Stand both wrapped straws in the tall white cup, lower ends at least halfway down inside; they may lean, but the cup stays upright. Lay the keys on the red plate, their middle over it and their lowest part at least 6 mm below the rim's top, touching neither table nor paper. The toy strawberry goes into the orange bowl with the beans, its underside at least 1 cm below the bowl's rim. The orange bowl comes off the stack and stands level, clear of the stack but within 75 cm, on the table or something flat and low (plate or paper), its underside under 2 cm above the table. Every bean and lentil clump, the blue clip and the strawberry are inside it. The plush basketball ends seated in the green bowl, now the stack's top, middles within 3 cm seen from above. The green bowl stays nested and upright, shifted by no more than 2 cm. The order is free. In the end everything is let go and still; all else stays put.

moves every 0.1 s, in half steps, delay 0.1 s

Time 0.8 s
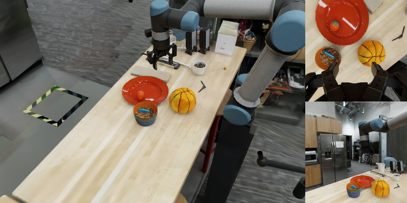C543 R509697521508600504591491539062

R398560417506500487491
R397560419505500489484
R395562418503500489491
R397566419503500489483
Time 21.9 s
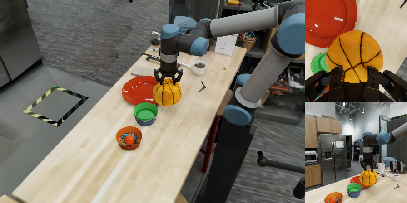C543 R515719513501600500600499496041

R390496444
R391498444
R421512457
R445526473
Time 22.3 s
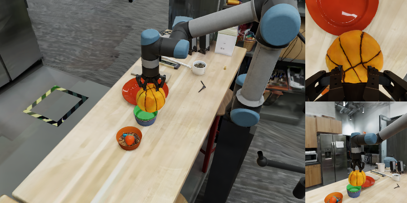C543 R496719502501600500600499496041

R476522489
R487506494
R496496499
R498496499
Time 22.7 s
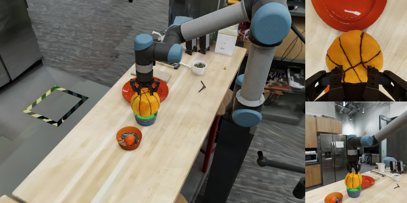C543 R491722500501600500600499496041

R498496499
R498496499
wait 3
R499514496
R498530491
R500538492
R501536496
R502524499500500500540
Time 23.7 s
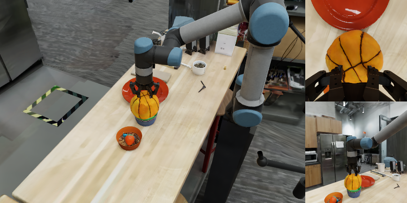C543 R491726499500600500600500496041

R502514499500500500540
R504506499500500500540
R504506501501500498537
R504506501501500498525
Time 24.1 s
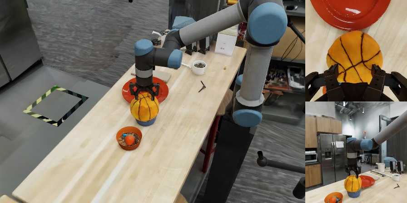C543 R490728499500600500600500496066

R504504501500500500513
hold
hold
hold
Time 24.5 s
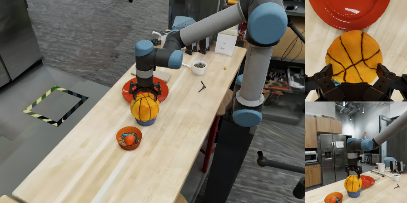C543 R491728499500600500600500496085

hold
R500478500
R500456500
R508424509500510500500
R518410516500518500500
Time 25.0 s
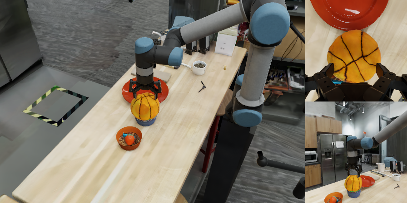C543 R491724499500600500600500495085

R560432549500524500491
R596464577500524500491
R621500597500526500485
R622512595499526502493
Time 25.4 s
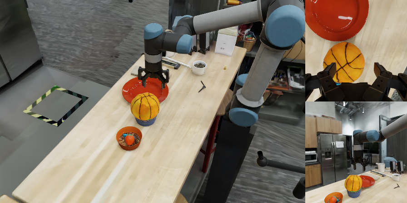C543 R504714509501600500598499481076

R622532593499524502486
R620540593500524500492
R617548591500526500485
R615552591500526500492
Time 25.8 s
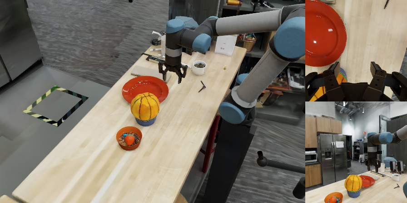C543 R526719526500600499594499466062

R615554589502526501486
R615554589502524501493
R617554590502524501486
R617556591500524500492
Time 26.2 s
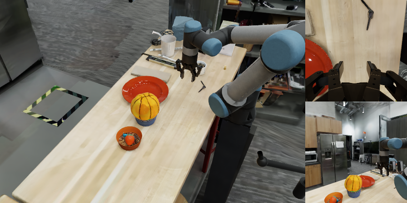C543 R547729542500600500587500451048

R605560582500524500487
R595562572500522500494
R570554552500516500492
R551542538500512500500
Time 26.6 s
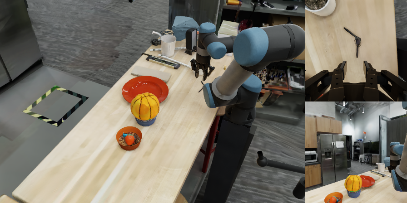C543 R566740557500600500579500439035

R524522518
R511510505
hold
hold
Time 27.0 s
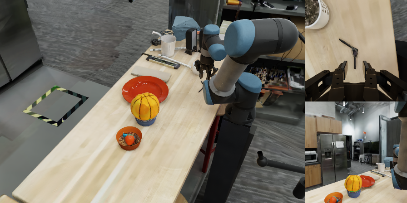C543 R571744561500600500576500436032

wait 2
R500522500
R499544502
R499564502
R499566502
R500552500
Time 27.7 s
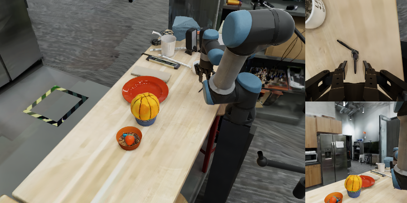C543 R570752561500600500576500436032

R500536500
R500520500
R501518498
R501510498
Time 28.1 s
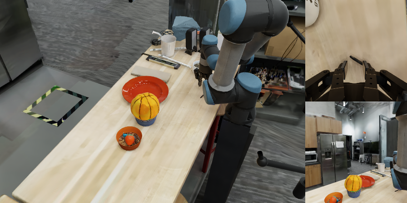C543 R570758561500600500577500436032

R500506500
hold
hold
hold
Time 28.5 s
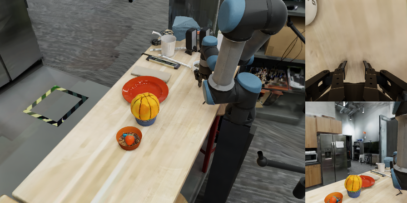C543 R571759561500600500577500436032

hold
R501478498
R502458494
R505454489498476501500
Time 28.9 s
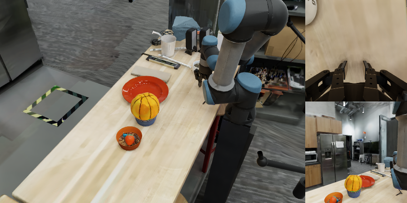C543 R571757560500600500577500436032

R506468487496456501500
R508476480495434503500
R507476475495430503500
R511474470493424502500
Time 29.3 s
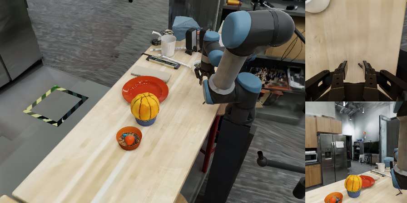C543 R572751557500600497592499460032

R512476468493424502500
R511476470494430500500
R510478474496436501500
R508484481496452501500
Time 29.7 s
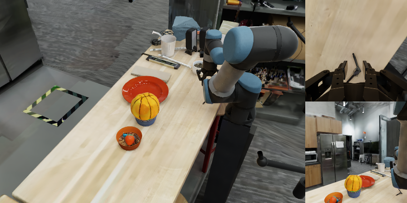C543 R574747551501600493600499506032

R506488487498464501500
R504492495500484500500
R501494498500492500500
hold
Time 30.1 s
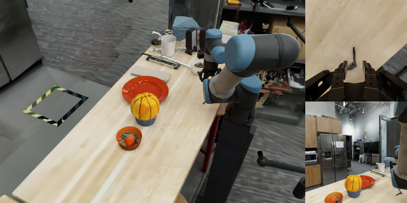C543 R575746549502600492597500526032

hold
hold
hold
R500520500
R499540498500496500500
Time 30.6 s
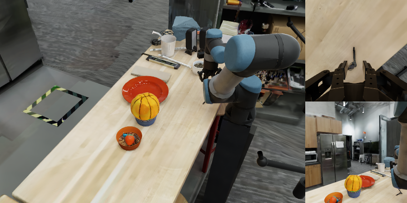C543 R575746549502600491596500526032

R498558493500492500500
R496558493500490500500
R498546493500494500500
R500532494
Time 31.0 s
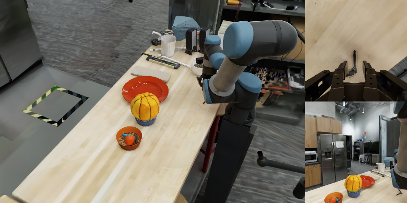C543 R574755548503600492595500530032

R502520494
R502520494
R501512496
R501508496
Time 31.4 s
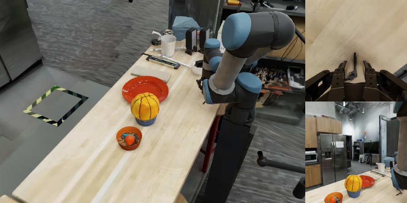C543 R574758548503600492595500531032

R501502496
hold
hold
hold
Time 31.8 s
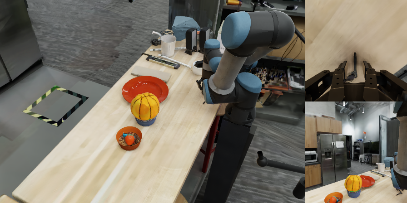C543 R574759548503600492595500531032

hold
hold
R500502500
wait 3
R500502500500500500468
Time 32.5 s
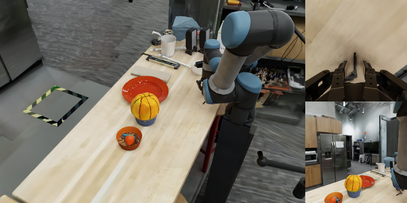C543 R574759547503600492595500531032

R500502500500500500468
R500502500500500500469
R499500502500500500483
R499500502500500500491
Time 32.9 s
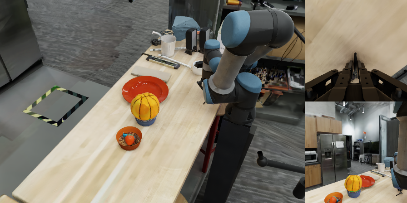C543 R574759548503600492595500531009

R499500502500500500491
R498484499500500500491
R498470499
R483444501
R469430505
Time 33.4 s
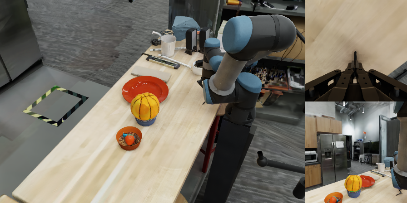C543 R574756547503600491595500531001

R423436512
R388454519
R500500500
R500500500
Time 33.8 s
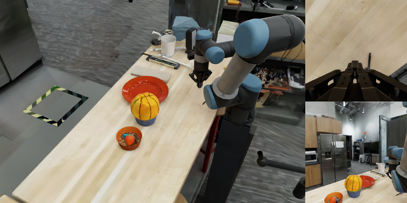C543 R562747548503600491595500531001

R513504500
R458490508
hold
hold
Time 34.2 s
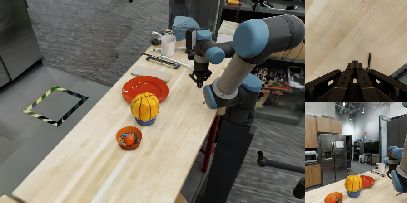C543 R563747548503600492595500531001

hold
R507496498496514501514
R514496494491528502500
R524496489483552501511
R529496486479566502500
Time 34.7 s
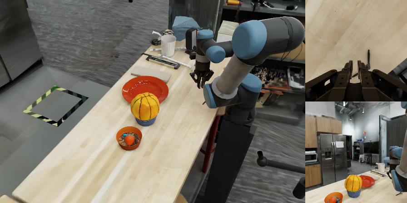C543 R565747547501599487598501520013

R537494482476578503506
R539494480476582503508
R539496480477578501516
R535496481477574501508
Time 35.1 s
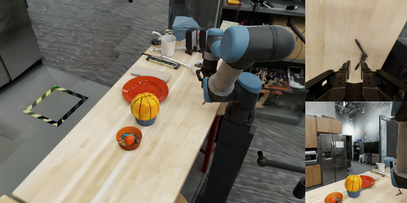C543 R571746544491596474596502472020

R527498485480556502511
R520498489485544502500
R508500494493522502500
R503500497498510499500
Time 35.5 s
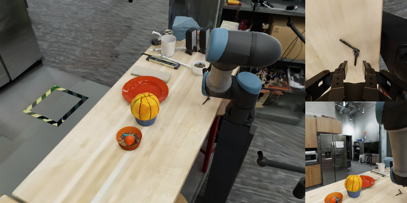C543 R576745542480593469581498441031

R499502498
hold
hold
hold
